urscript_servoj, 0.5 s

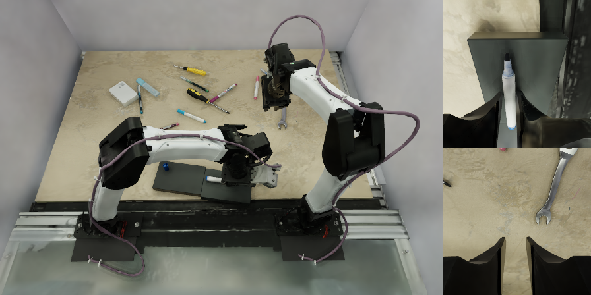R joints 16 96 76 -43 6 11, 366 -208 120, 46 2 -89, 6 -100 1, 27. L joints -72 118 90 -52 4 27, 129 -71 40, -3 -18 -98, -99 16 0, 19. Camera -186 -36 830, 49 -1 -87, -1 -100 0
servoj([0.2775, 1.6690, 1.3327, -0.7474, 0.1122, 0.1910]) # right
rq_move(177) # right
servoj([-1.2566, 2.0605, 1.5661, -0.9100, 0.0700, 0.4779]) # left
rq_move(201) # left

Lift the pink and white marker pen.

servoj([0.2775, 1.6690, 1.3327, -0.7484, 0.1122, 0.1910]) # right
rq_move(178) # right
servoj([-1.2422, 2.0050, 1.7046, -1.0720, 0.0668, 0.4208]) # left
rq_move(197) # left
